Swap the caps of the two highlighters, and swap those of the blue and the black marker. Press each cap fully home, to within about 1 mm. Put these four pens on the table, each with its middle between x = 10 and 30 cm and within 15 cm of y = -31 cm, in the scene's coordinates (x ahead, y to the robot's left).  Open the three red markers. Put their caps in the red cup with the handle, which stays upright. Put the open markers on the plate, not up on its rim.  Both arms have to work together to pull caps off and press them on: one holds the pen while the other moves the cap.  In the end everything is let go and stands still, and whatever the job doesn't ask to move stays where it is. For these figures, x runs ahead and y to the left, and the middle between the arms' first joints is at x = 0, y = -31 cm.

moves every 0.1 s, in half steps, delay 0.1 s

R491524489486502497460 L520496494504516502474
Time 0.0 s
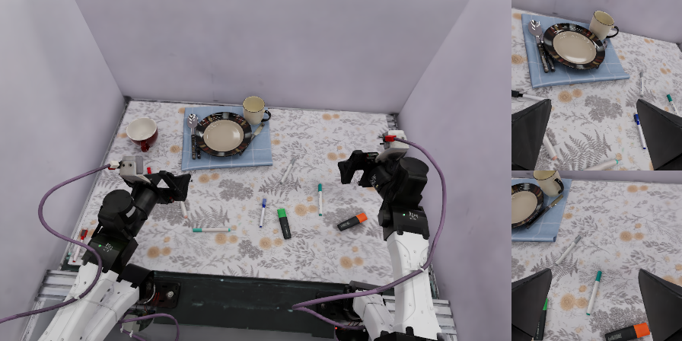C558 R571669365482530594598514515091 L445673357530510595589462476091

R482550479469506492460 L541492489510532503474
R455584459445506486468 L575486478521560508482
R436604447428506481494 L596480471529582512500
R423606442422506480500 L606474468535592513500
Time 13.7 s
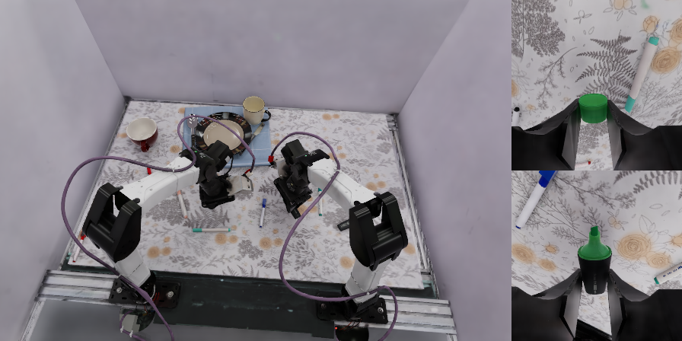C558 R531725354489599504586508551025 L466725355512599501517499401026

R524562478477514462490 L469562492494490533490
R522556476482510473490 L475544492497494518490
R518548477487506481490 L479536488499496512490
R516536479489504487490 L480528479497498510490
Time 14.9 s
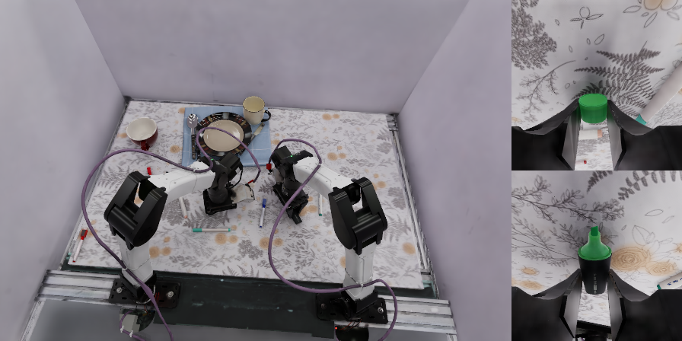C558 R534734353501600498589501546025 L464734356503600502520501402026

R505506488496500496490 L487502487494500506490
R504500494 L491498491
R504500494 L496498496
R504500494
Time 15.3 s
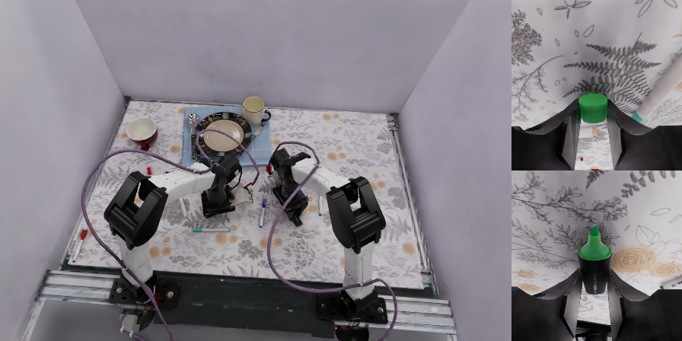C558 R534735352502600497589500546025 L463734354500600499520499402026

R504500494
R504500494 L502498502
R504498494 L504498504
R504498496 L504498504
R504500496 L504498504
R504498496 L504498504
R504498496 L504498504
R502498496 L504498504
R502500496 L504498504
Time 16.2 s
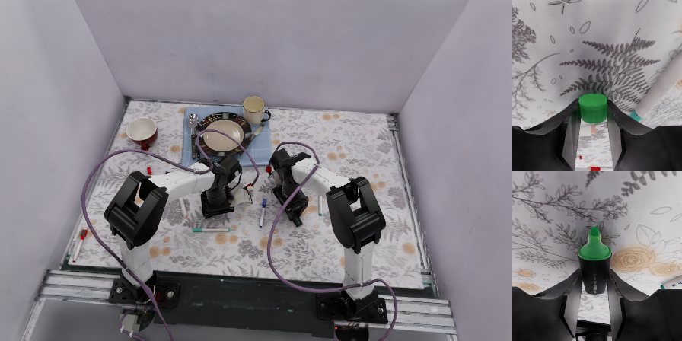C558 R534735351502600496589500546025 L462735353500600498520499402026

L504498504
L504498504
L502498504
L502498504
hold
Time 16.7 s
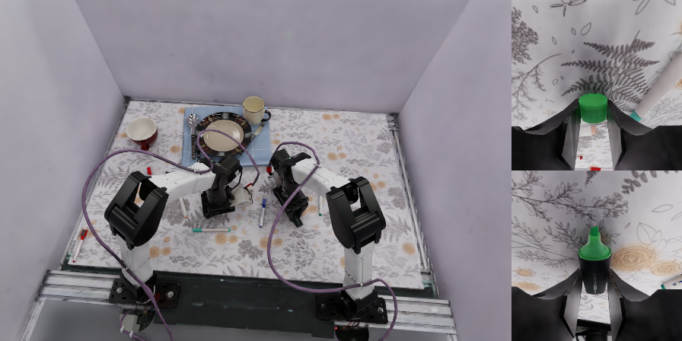C558 R534735351502600496589500546025 L463734354500600499520499402026

hold
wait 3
R500498500500500500518 L498500500500500500518
R500498500500500500518 L500500500500500500518
R500496502500500500517 L500498500500500500517
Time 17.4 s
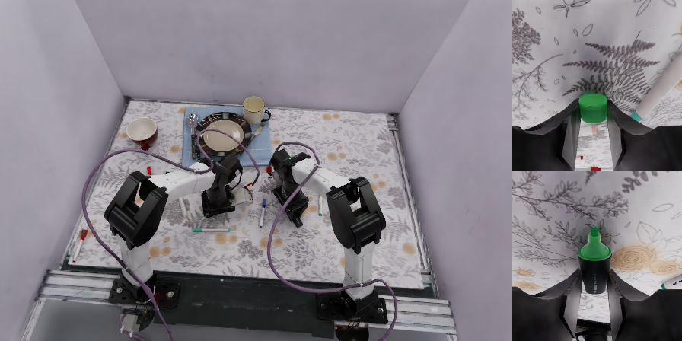C558 R535735350503600494589500546040 L463734354500600499520499402041

R495494512 L500496500
R495468510504500502500 L496472496
R496442506502500500500 L493446492496500502500
R499408514506522502500 L509406489496506478500
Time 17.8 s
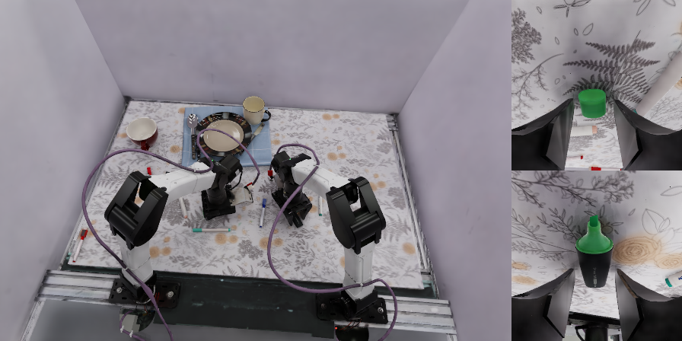C558 R536734347506599489589500546042 L463733354500600498520499402042

R500382530516546505500 L527372488498510452500
R522394528520568504500 L544360479500514424523
R550416520518582505500 L556360478499516410523
R571450511514588503505 L564374475499518404516
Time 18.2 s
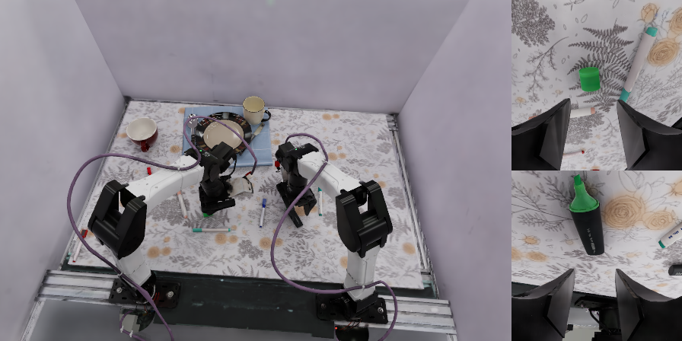C558 R541720348503600493598498518042 L468712353530595501516496401064

R577474506512590501505 L572388470497520404500
R574490502512588501500 L578390470501522402500
R571492509514588501500 L580388474504524399500
R571494517518588501500 L580386474508522399500
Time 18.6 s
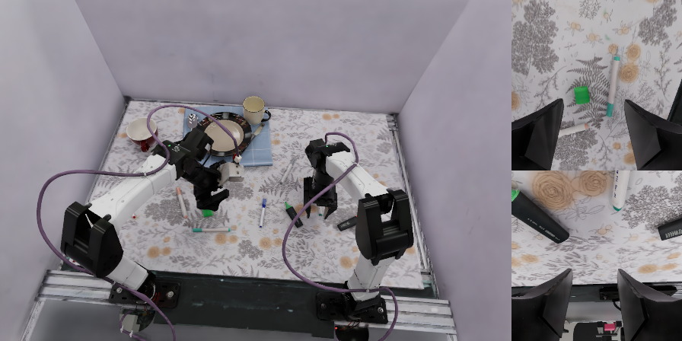C558 R554719344502599489598495480046 L475699350562578498510490401065

R572496527522588500500 L579382480510522397500
R572502529522586498500 L577378484512520399500
R575504530522586498500 L573372488512518401500
R577510532524584496500 L563384487511516411500
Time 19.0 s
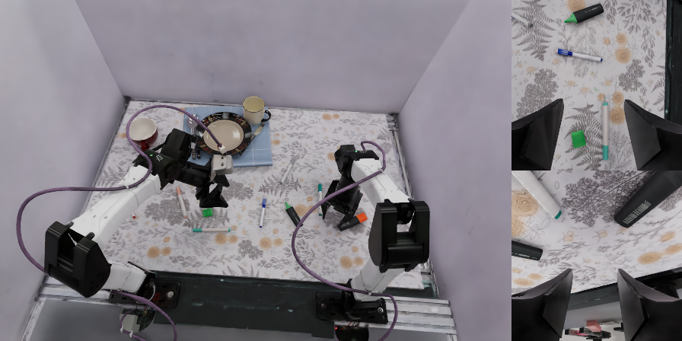C558 R566721341500599489580494440046 L485686348589545497501491400065

R579516534524582496500 L551396482510516423500
R571522533524570494500 L535418481509514439500
R563526535522560494500 L523436480508514453500
R545526537520540494500 L515452483510512467500
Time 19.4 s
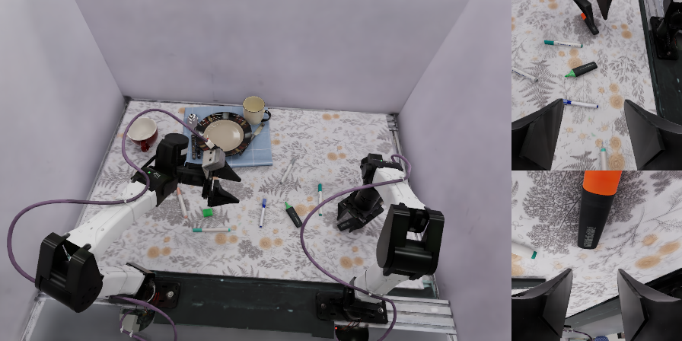C558 R577725339498600490552493415046 L492677347598518495497492400065

R531522536518524495500 L509462481508512477500
R519512539518512495500 L503472484509508483500
R515506537518508495500 L499482486507508489500
R515500537516506495500 L497490486505506492500
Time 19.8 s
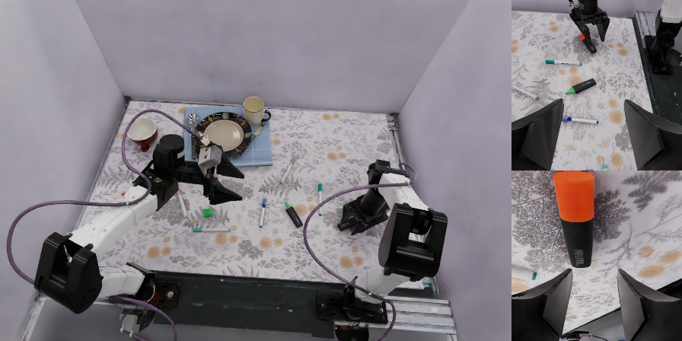C558 R579728339498600492544494411046 L493674347599510494495493400065

R515498535516504495500 L495492486508506493500
R515496535516504495500 L495494488508506493500
R513496535514504495500 L495496488506504496500
R512496531512504497500 L497496492504502498500
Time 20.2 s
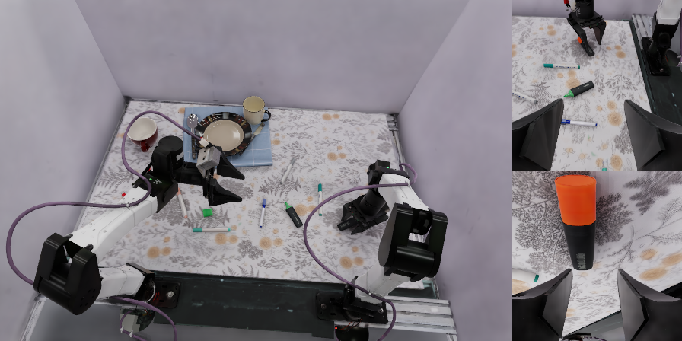C558 R580729340498600494543495410046 L493673346599508491492494400065

R510494523510502497500 L500496496
R507494517508500497500
R503494514 L500504502
R503494510 L500504502
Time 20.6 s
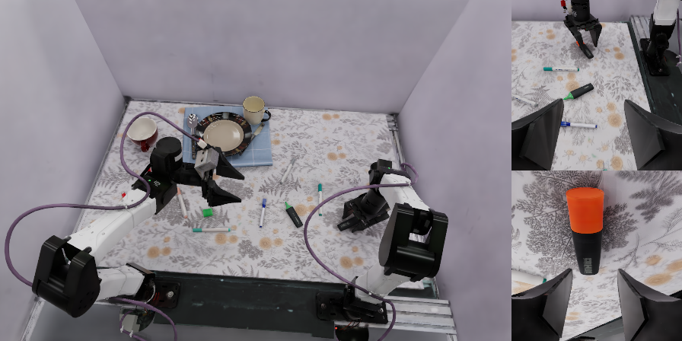C558 R581729342499600497542498409046 L493672345599508491491496400065

R500494506 L500504502
R500496502 L500504502
L500504502
L500504502
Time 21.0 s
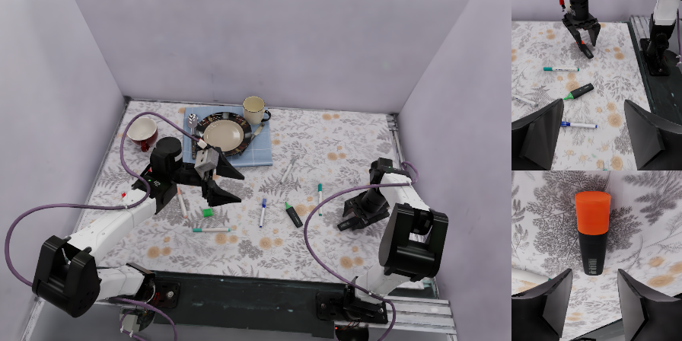C558 R581728343499600498542499409046 L493672345599508491491496400065

L500504502
L498504502
R504518504500502500500 L500504502
R509538509
R507548508
R504554502 L500504502
R501546490492504501500
R501534486492504501500
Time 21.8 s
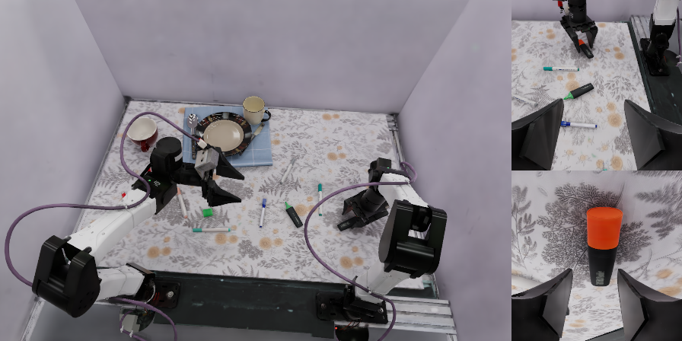C558 R582732346500600501542501409046 L493672345599508491492496400065

R501526486492504501500
R499524484492502503500
R499524482492502503500
R499524482492502503500
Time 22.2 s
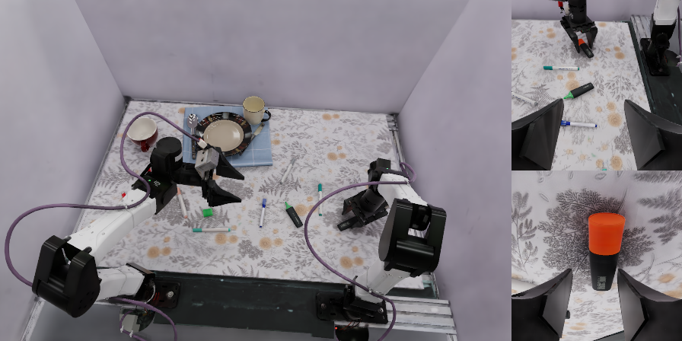C558 R582733346500600501542501409046 L493672345599508492492495400065

R499522484492502503500
R499514490
R500506496
R500504498
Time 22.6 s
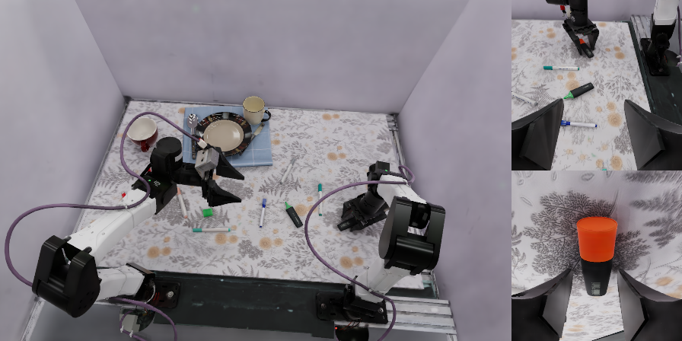C558 R582735345499600498541499409046 L493672345599508492492495400065

R500504498
R500504496
R500504498
R500504496
R500504498
R500504498
R500504498
R500504498
R500504498498500498460
R500504498498500498460
R500504496498500498466
R500502496498498498476
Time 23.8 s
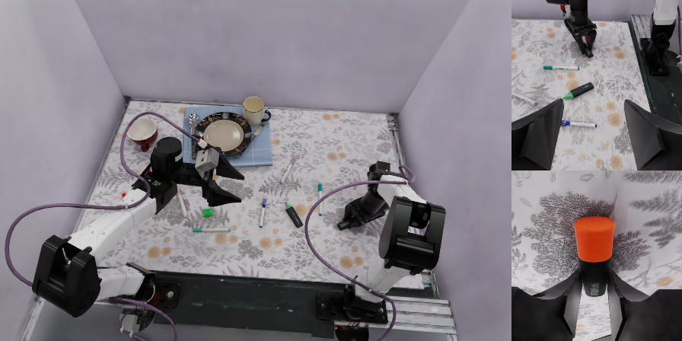C558 R582735345499600498541499409025 L493672345599508492492495400065

R500502496498498498476
R500502496498500498476
R500476496500498500490
R500450496
R480418502522476504490
R459388509545454511490
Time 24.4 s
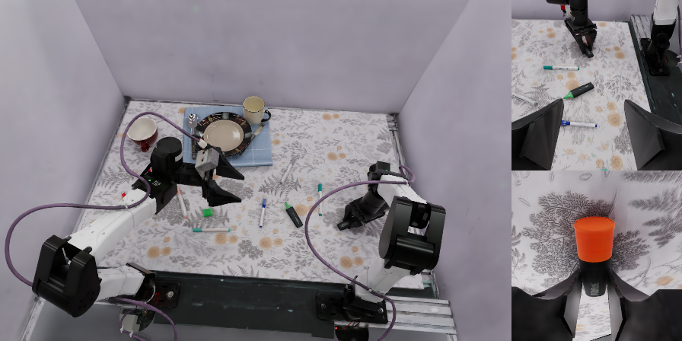C558 R581732344499600500543501410025 L493673345599508492492495400065

R435374521569438513490
R415382521577430514490
R399408516575426516490
R391420522577424516490
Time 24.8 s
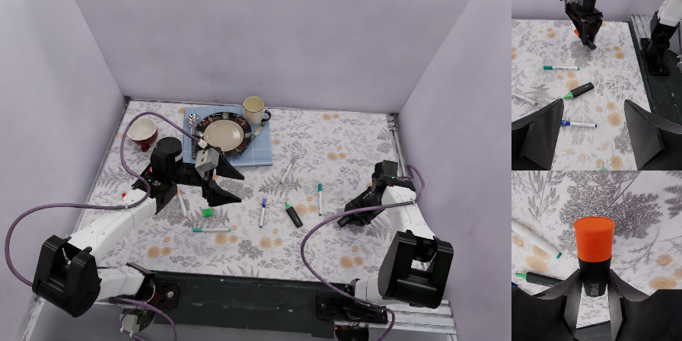C558 R574719344492596526561525425025 L493673345599508492492495400065

R390422526581426516490
R388414529585426516490
R388410531589424515490
R386406531589424515490
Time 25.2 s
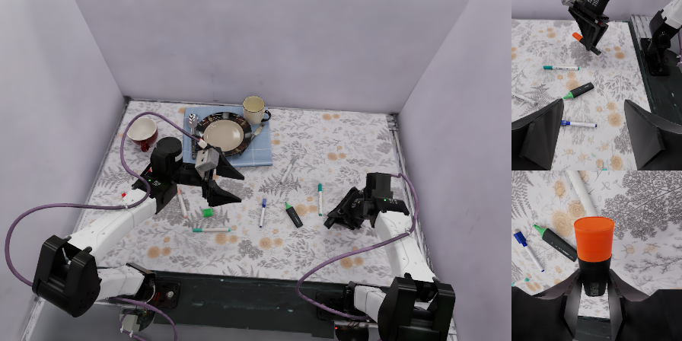C558 R558713344472581552578551463025 L493673345599508492492495400065

R384406529591424515490
R382402525593422515490
R381398521597422515490
R383392519599422514490
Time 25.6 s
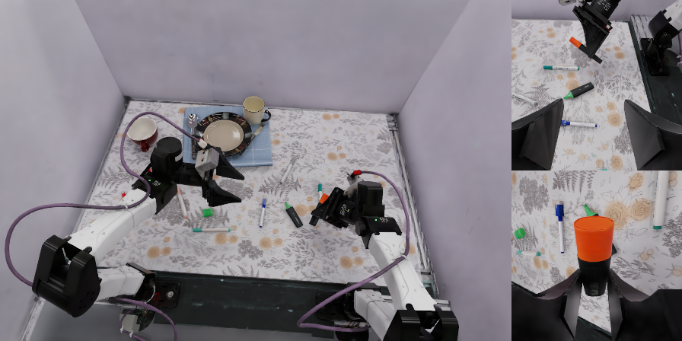C558 R545709345452562562580561501025 L493673345599508492492495400065

R381388515602422516490
R382382509604422516490
R382382503606422516490
R384382499606422516490
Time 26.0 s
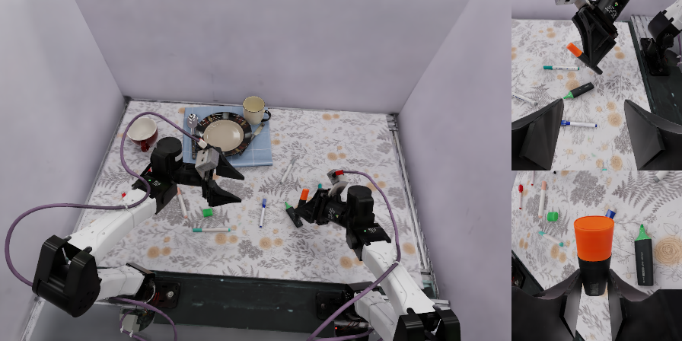C558 R531702346429537560568558545025 L493673345599508492492495400065

R385388493606422516490
R388388484606424518490
R390396480602424518490
R394402476598426519490
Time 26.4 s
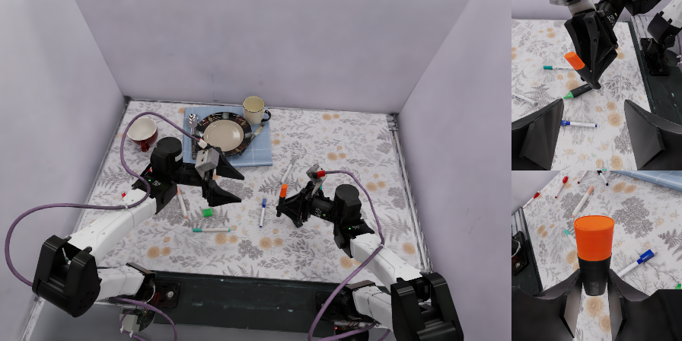C558 R514697346409512539541539583025 L493673345599508492492495400065

R408410479586436518490
R419404486580444518490
R439402491569458517490
R455412489559466514490
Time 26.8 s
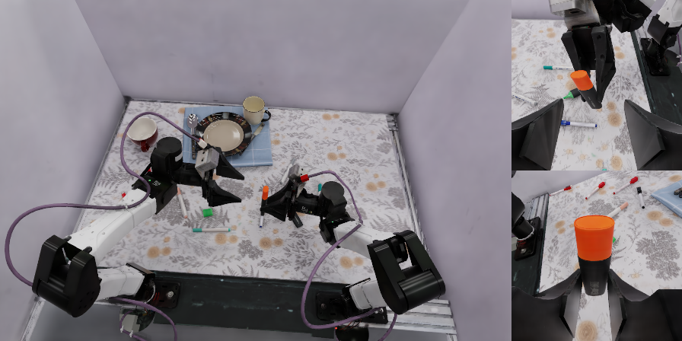C558 R504694346402502521521524595025 L493673345599508492492495400065

R471428486547476510490 L522500500502498498500
R479440488537482509490 L544502501502496498500
R483446489531486508490 L558504500
R485450491527488506490 L564500495500498498500
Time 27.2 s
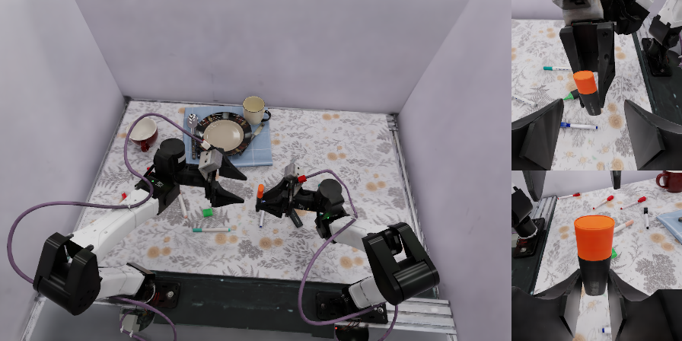C558 R502692345401498516515515598025 L497674344599509491491495401065

R485450491527488506490 L548494500
R485450491525488506490 L538488503502496498500
R487456491523490506490 L525480506504496496500
R493468492516494505490 L519476507504498496500
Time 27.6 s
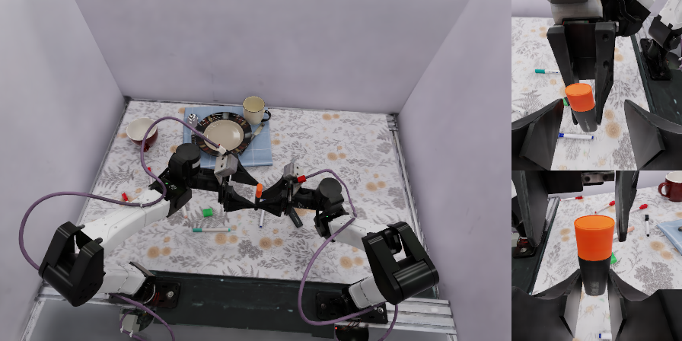C558 R500687345401495511511508599025 L503678343599510490491493401065

R498480494510498501490 L513472507506498494500
R500488498 L511470507506498494500
R500492500 L511468507506498494500
R500504502 L510468505506498494500
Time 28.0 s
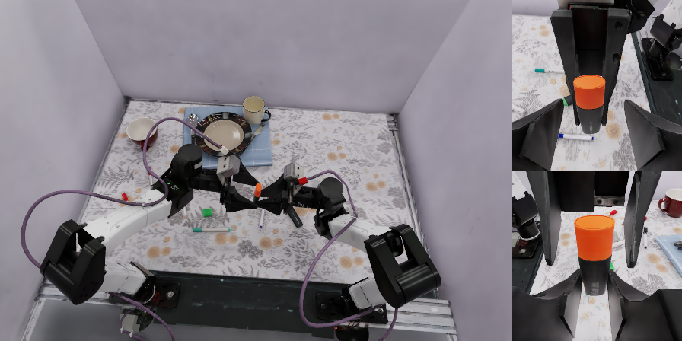C558 R500684344401493509509501600025 L503678343599510491492493401065

R500512502492500499490 L510468505506500494500
R500512502492500499490 L508470505506500494500
R500510502494500498490 L506476506506500496500
R500510502494500498490 L502488502
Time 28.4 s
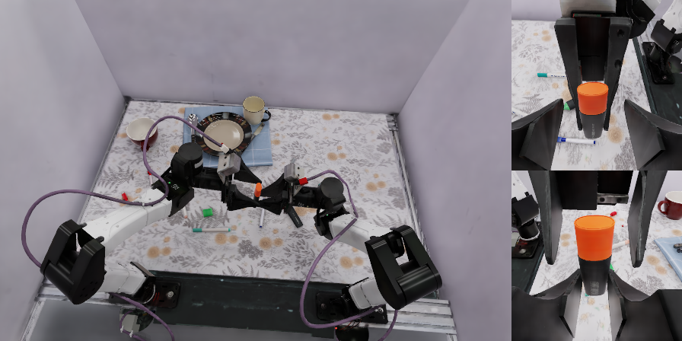C558 R500684344401493509509502600025 L505674344599508491492496400065

R500510502494500498490
R500508502
R500506502
hold
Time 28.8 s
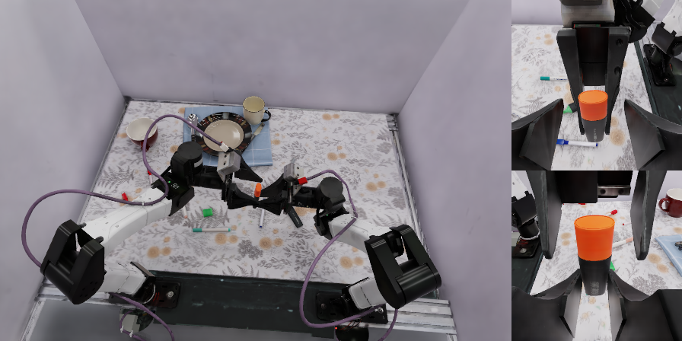C558 R500685344401494509509504600025 L505674344599508491492496400065

hold
hold
hold
L500500502500500500479
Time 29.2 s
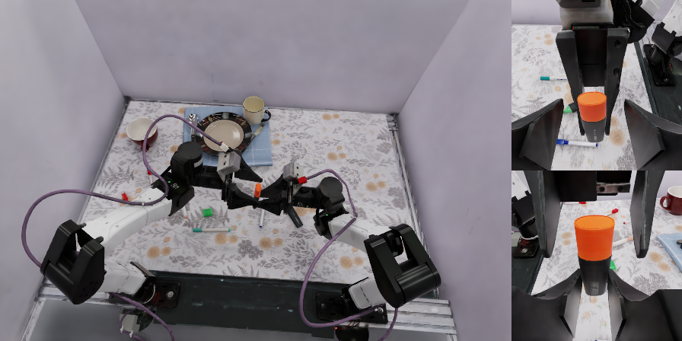C558 R500685344401494509509504600025 L505674344599508491492496400062

L500498502500500500479
L500498502500500500460
L500498502500500500460
L500498502500500500463
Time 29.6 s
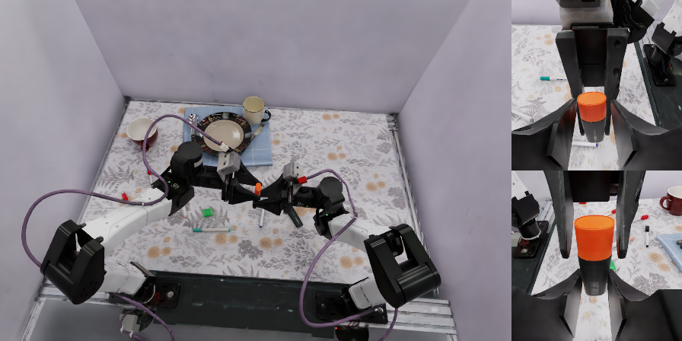C558 R500685344401494509508504600025 L505674344599508492492496400026

L500498502498500500474
L500498502500500500475
L500498502500500500475
R502520496492500497490 L502476504508500493490
R501538492483498493490 L504456504515502489490
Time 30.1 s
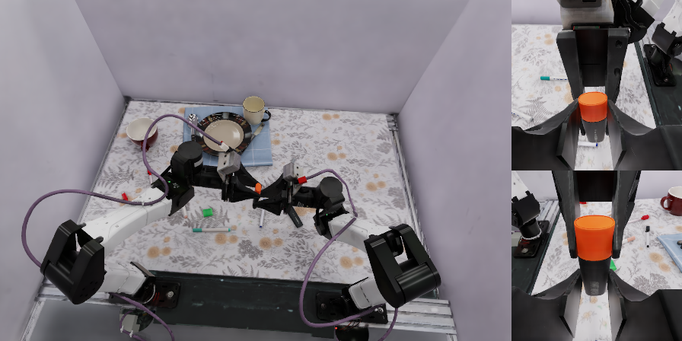C558 R500685344401494509508504600025 L505674344599508492492496400026

R501554490475498490490 L504438506523502482490
R503568486469496486490 L507420508530502478490
R503578484465496485490 L507410508534502475490
R503584482461496483490 L509396507540504471490
R502578480465496485490 L506406502536504473490
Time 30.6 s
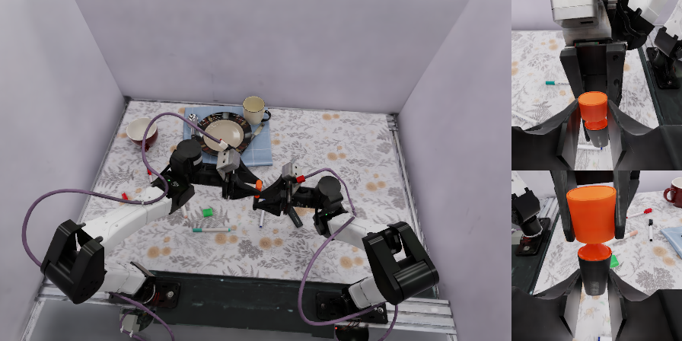C558 R500692344400500509509516598025 L506664347600501492492508401026

R504558476473496488490 L502438494525504482490
R524534474496494494490 L476474498510498495490
R544520473514490497490 L450494504500492504490
R569506479528492500490 L413544519490472527490
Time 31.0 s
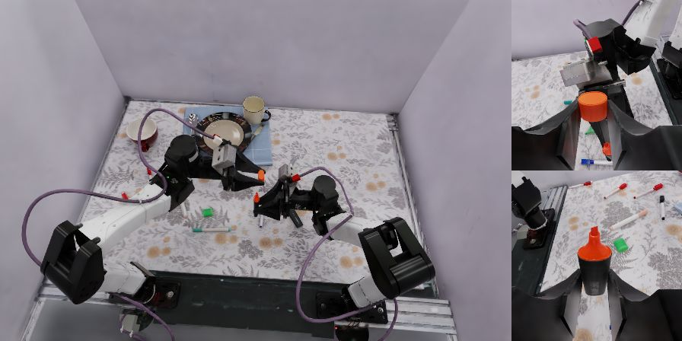C558 R503698343400504507508521597025 L504660347600498494494514401026

R583488488540496505490 L384598533480452550490
R571480489538498505490 L379636539475444568490
R551482484534496503490 L381662541472444578490
R525488480524494502490 L387668541471450586490
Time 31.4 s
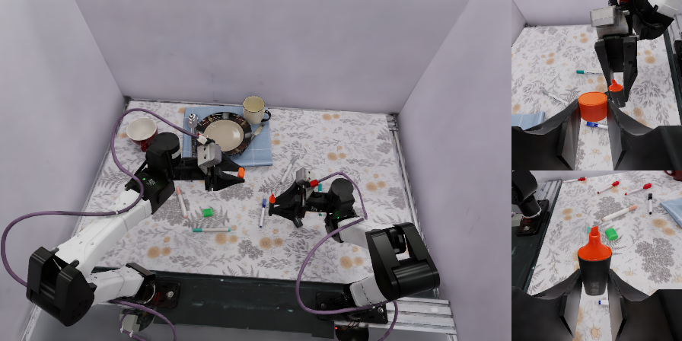C558 R513696344400501510510510599025 L490669352597519515514508401026

R513492481518494501490 L385660539475456588490
R507498481512494501490 L386650535479466592490
R505500486510496499490 L384646533479472594490
R505500488508498499490 L386638529477482596490
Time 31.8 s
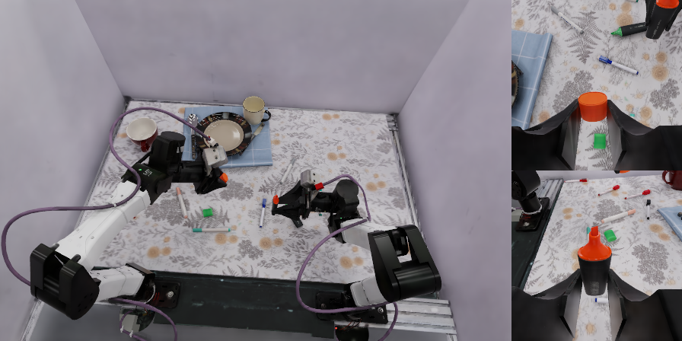C558 R514695343400500507507505600025 L477688360577557528529507405026

R505502488506500500490 L388630527477490596490
R505502490 L391624520475500596490
R504502494 L395620516473506594490
L405616511471514590490
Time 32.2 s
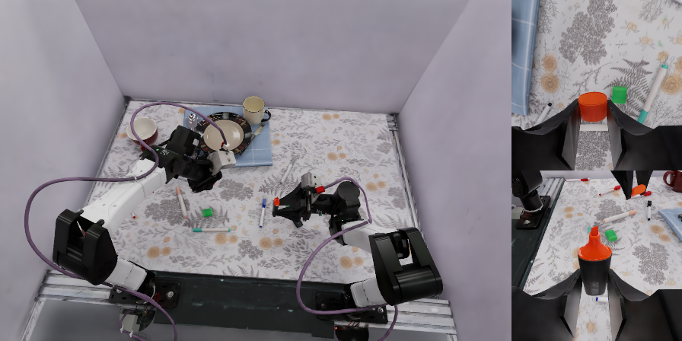C558 R514695342400500507507503600025 L464706367544587522530509405026

L414612509468518585490
L434600503469522573490
L450588498471522560490
L461572493479518542490
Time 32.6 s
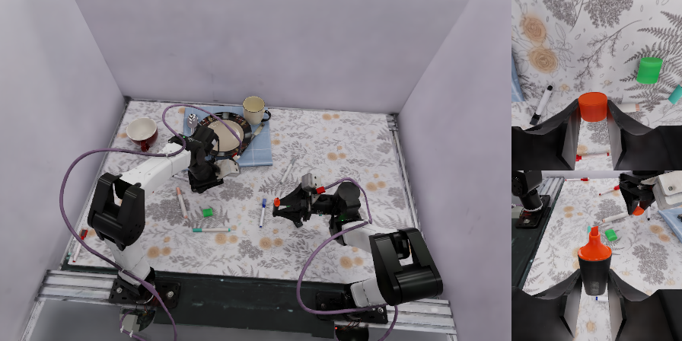C558 R514695342400500507507503600025 L456724371511599506521504402026

L471564490484514529490
L477550484489510517490
L481542481491506513490
L485532481493506509490
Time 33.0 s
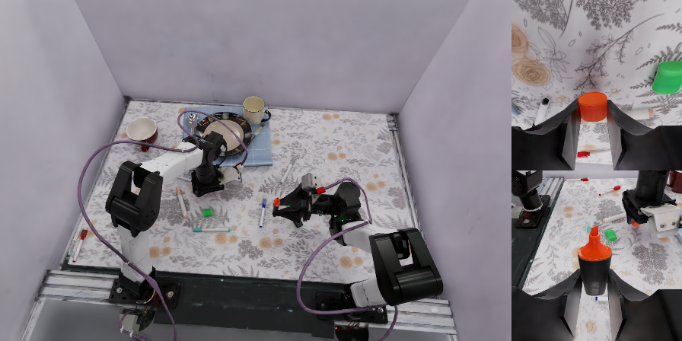C558 R514695342400500507507502600025 L454731372502600503517502401026

L484530475490504507490
L484528471488504507490
L484526469488504507490
L484522471488504507490
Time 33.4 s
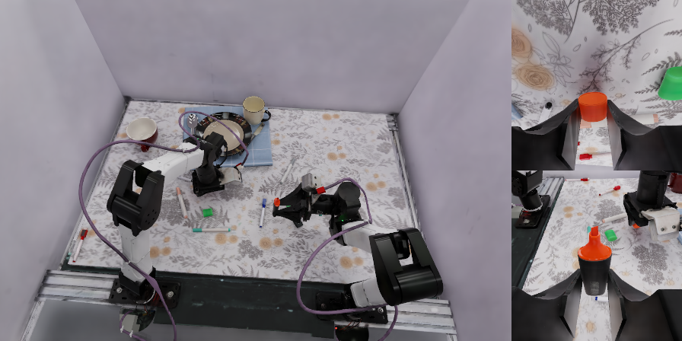C558 R514695342400500507507502600025 L454732373502600503517503401026

L484522471488504507490
L484522469488504507490
L484522469488504507490
L486518473490504507490
L491510483494504504490
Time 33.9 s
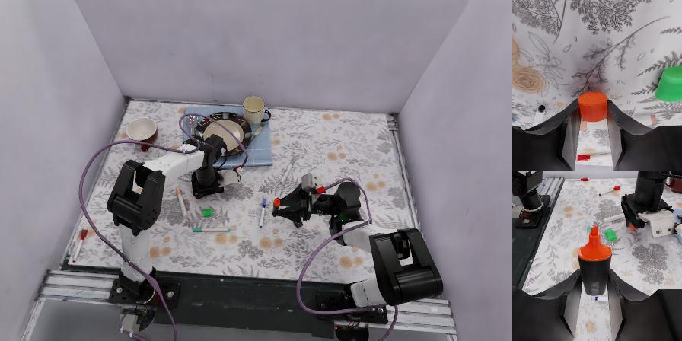C558 R514695342400500507507502600025 L453734370500600499516499401026

L495502492
L498500496
hold
hold
